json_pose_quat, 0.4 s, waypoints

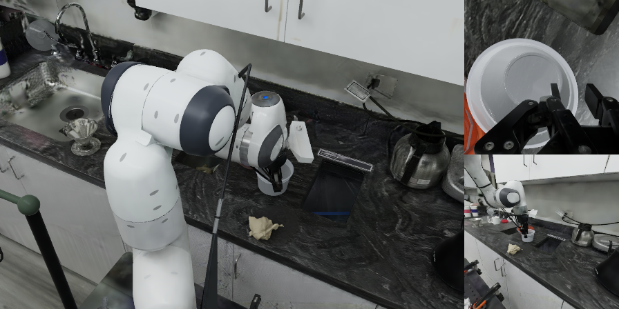R 483 -51 66, 18 -10 -98, -85 -51 -10, 35. Camera -344 -322 986, 65 33 -68, 46 -89 0
{"arm": {"position": [0.483, -0.051, 0.066], "rotation": [0.000, -0.864, 0.494, -0.101], "gripper": 0.035}}

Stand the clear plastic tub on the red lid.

{"arm": {"position": [0.485, -0.052, 0.064], "rotation": [-0.003, -0.861, 0.497, -0.107], "gripper": 0.000}}
